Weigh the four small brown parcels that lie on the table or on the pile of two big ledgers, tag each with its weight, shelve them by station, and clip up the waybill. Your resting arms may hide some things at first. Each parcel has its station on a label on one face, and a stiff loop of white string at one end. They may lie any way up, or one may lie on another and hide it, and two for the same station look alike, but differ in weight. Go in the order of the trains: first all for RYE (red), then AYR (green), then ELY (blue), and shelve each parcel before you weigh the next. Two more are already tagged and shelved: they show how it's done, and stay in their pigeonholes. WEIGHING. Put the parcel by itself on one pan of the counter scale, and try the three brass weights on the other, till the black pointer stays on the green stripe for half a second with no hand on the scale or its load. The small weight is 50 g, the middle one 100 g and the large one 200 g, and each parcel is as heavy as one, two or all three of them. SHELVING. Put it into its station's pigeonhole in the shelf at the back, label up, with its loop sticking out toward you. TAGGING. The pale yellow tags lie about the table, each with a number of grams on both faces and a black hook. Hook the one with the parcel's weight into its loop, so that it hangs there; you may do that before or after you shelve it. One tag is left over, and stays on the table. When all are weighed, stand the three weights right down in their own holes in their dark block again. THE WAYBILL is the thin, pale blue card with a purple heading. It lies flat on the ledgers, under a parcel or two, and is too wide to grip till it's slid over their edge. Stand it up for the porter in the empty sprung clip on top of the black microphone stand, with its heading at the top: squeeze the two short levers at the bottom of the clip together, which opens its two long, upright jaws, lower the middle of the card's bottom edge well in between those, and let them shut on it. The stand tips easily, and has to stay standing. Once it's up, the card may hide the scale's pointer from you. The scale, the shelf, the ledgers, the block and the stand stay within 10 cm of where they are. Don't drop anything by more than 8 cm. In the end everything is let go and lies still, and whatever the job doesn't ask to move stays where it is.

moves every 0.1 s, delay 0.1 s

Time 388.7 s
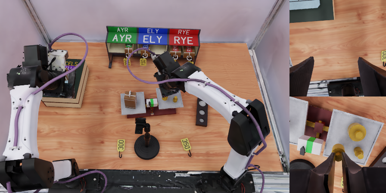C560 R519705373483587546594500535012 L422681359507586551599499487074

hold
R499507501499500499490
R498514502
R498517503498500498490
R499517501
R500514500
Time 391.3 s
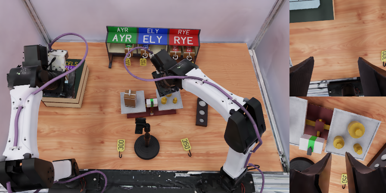C560 R518704373486589543594498535025 L422681359507586551599499487074

R502492498
R501492499
R501491500
R500491500
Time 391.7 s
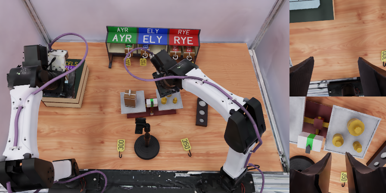C560 R519704372486590542594498535025 L422681359507586551599499487074

R500491501
R500492501
R500494501
R500498500
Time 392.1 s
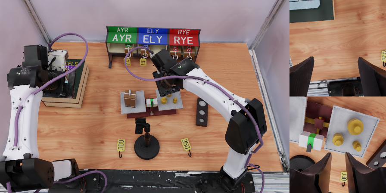C560 R519702372486589543594498535025 L422681359507586551599499487074

hold
R500502500
R500502500
R500502500
R499502499
R499502499
R499502499
hold
R500502500
R503505494500501501527 L509503500496492496484
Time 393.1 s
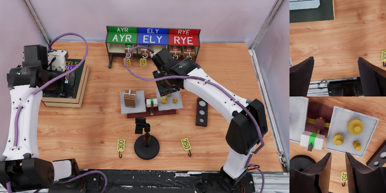C560 R518701372485589544594499535025 L422681359507586551599499487074

R506508489501502501527 L519507499491485493484
R514515474500503501519 L533509500485475489489
R519517465500504501500 L544510502479469486500
R524520453499506501500 L549507503476462483500
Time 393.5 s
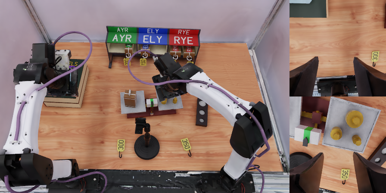C560 R522704367486590542595499533052 L428683360508589544600492498058

R526522447499507501500 L550506503473458482500
R529525443500507500500 L551505502472455481500
R531528443500508499500 L551504502471455480500
R529531447502506499500 L552504502470455479500
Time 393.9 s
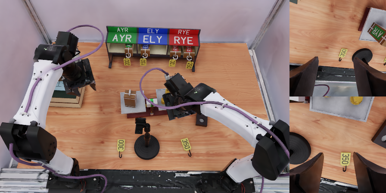C560 R531710348487591539596502528052 L443685364512596526591480535058

R527534451502505500500 L553503502470455478500
R521538463503503500500 L554504504470456478500
R515540474503503500500 L555504505470457477500
R510537488502502498500 L555505507471458477500
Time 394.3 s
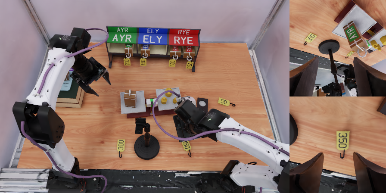C560 R540720331487591539597503526052 L458688368524597509565477573058

R508534496501502496500 L555507509471458477500
R504522502502501497500 L550513508474463480500
R503515504502501497500 L545520505476467482500
R503511503501500496500 L532527497480477488500
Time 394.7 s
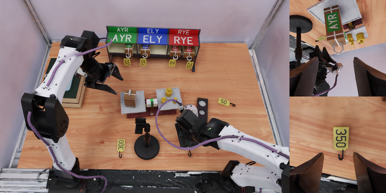C560 R542727328487591539597503525052 L472691371541591500530487595058

R504510502501500496500 L522527493484485493500
R505510501500500495500 L514517494490492496500
R506510501500500495500 L509508496494496497500
R505509500500500496500 L507503496496498498500
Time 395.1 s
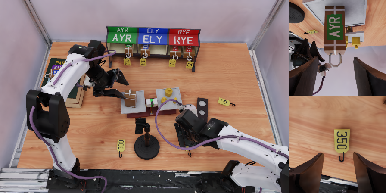C560 R541728328487591540597503525052 L477698370547588495514498599058

R504506499500500497500 L505503494495499498500
R502502500 L505503493495499499500
L504504492495499499500
L504504492495500499500
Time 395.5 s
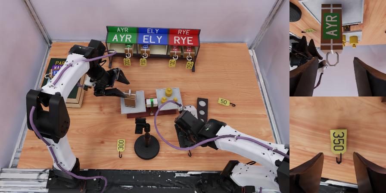C560 R542729328490591540597500524052 L478698371548588496513498599058

L502503494496500499500
L501500497
L500501498
L499501498
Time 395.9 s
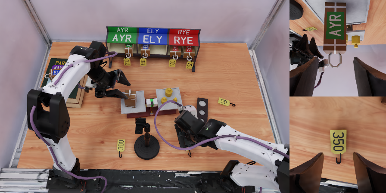C560 R543729328490591540597500524052 L479698370549587494513500599058

L499502498
L499501499
hold
hold
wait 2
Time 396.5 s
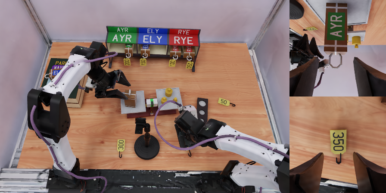C560 R543729328490591540597500524052 L479699369549587493513501599058

hold
L505510501502503500500
L509521503503506500500
L511528499502506500500
L511529498501505500500
L507517500502503500500
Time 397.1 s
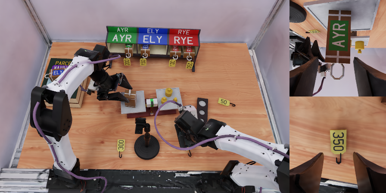C560 R543730328490591540597500524052 L481705368548587488516504599058

L504506504504502499500
L503501506505501499500
L502500505504501499500
L501500504503501500500
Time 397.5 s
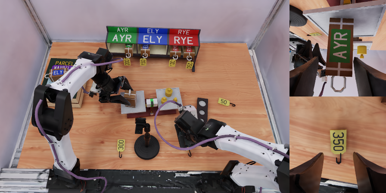C560 R543730328490591540597500524052 L482707367548587488517505598058

L501500503503501500500
L501500503503501500465
L501500502503501500465
L500500501502501500475
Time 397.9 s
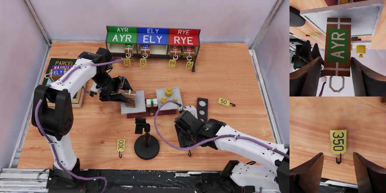C560 R543730328490591540597500524052 L482707368548587489517503599043

L500500499501501500487
L500500500501501500487
L500500500501501500487
hold
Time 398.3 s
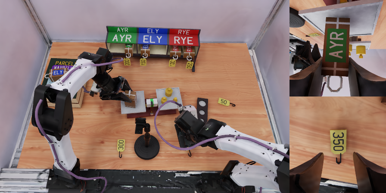C560 R543730328490591540597500524052 L482708368548587489518502598037

hold
L500488501
L501476503502500500490
L500465502501500500490
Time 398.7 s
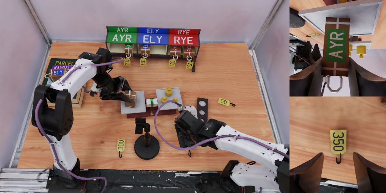C560 R543730328490591540597500524052 L482707368548587489518502598037

L500455501500499500490
L499464500
L500474498
L500483496
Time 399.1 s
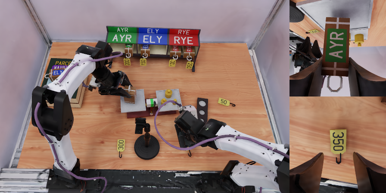C560 R543730328490591540597500524052 L482700369547588491519500598037

L501485497
L502484499500499497490
L503484500500499497490
L497480503504503502490
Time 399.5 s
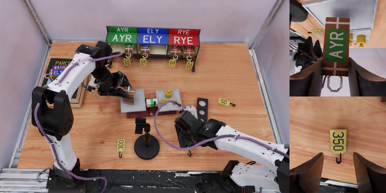C560 R543730328490591540597500524052 L482700368545588489519503598037

L490479506507508507490
L483479516516515514490
L478485523521520520490
L475494532527524525490
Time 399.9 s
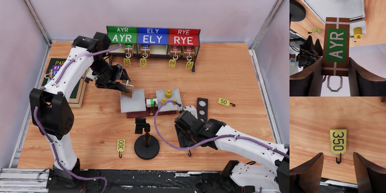C560 R543730328490591540597500524052 L480691372540591496526493596037

L473499538532527528490
L473504542535528529490
L474506546538528530490
L477508552542528530490
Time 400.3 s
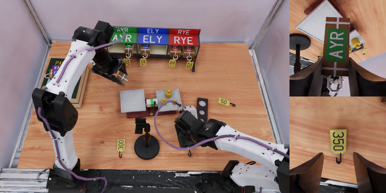C560 R543730328490591540597500524052 L474689380521597514552477582037

L479506556545528529490
L480503554547528529490
L481492556550528528490
L483485560553527527490
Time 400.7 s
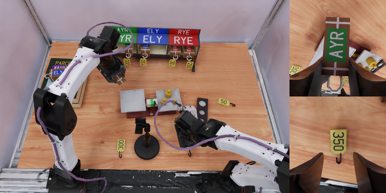C560 R542729328490591540597500524052 L469698387506593536580474554037

L485481563555527526490
L486482563554526526490
L486482563553525525490
L488482561547521522490
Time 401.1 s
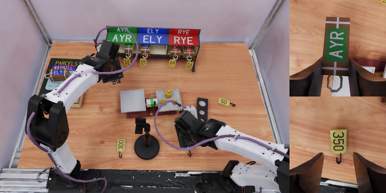C560 R542729328490591540597500524052 L464706395504578563597482517037

L489480559542517518490
L491475557533508512490
L491476555525501506490
L492478546519497502490
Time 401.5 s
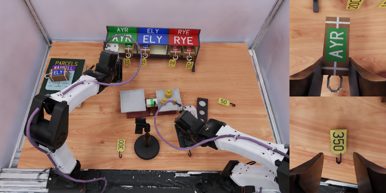C560 R542729328490591540597500524052 L463711403508564576600497492037

L492477537516495500490
L494470531516495498490
L496464531518495497490
L496464530518495497490
